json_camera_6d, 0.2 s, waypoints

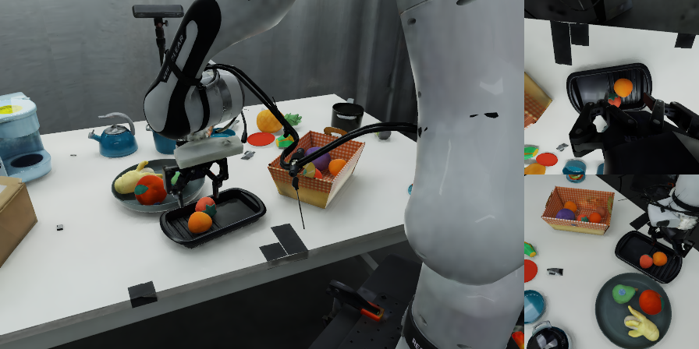R -146 60 920, 1 86 50, -89 23 -39, 80. Camera 602, 0 -86 -50
{"arm": {"position": [-0.146, 0.060, 0.920], "rotation": [0.456, 0.445, -0.771, -0.890, 0.233, -0.392], "gripper": 0.080}}

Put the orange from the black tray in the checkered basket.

{"arm": {"position": [-0.146, 0.063, 0.919], "rotation": [0.457, 0.442, -0.772, -0.889, 0.234, -0.393], "gripper": 0.080}}
